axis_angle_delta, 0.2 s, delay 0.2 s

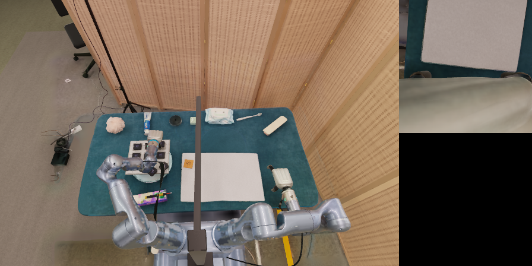R 287 -392 142, 23 38 -90, 95 9 29, 103, tips -24 69 138, -34 157 144, -32 80 87, -47 77 77, -62 78 66. L 535 215 126, 1 -16 -99, 100 -5 2, 40, tips 0 89 122, 17 126 143, 24 77 98, 36 78 78, 52 78 69. Camera -129 -8 1287, 53 -1 -85, -3 -100 -1

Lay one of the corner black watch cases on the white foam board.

right gripper: 10.3; index: 0.0 0.0 0.0
left position: -0.2 -1.0 -0.1; rotation: -0.74 0.57 -0.36 0.2; gripper: 2.2; thumb: 0.0 0.0 0.0
